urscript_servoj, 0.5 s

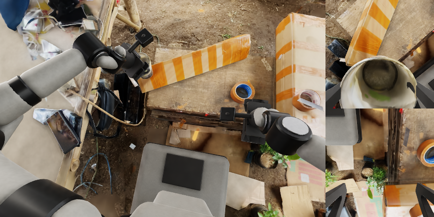R joints -53 73 -75 -142 -8 58 -57, 305 -179 293, 1 -1 -100, 100 1 1, 89. L joints -58 68 -60 -113 66 50 -9, 446 218 342, 33 -26 -91, -64 -77 -1, 64. Camera 162 28 919, 23 14 -96, 19 -98 -10
servoj([-0.9310, 1.2821, -1.3037, -2.4724, -0.1329, 1.0049, -0.9879]) # right
rq_move(2) # right
servoj([-1.0077, 1.1949, -1.0439, -1.9636, 1.1485, 0.8740, -0.1561]) # left
rq_move(74) # left

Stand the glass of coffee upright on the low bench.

servoj([-0.9270, 1.0331, -1.0715, -1.9283, 1.0944, 0.8606, -0.0727]) # left
rq_move(191) # left
